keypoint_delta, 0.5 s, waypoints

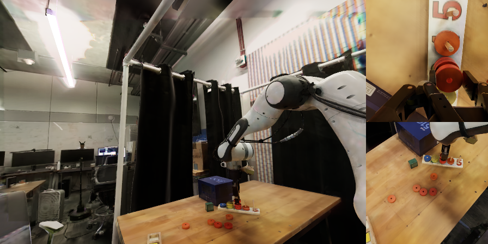R 283 321 872, 0 100 0, -41 0 -91, 36. Camera 379, 1 -14 99, 100 5 0

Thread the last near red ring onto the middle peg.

R500510499485500467515501533
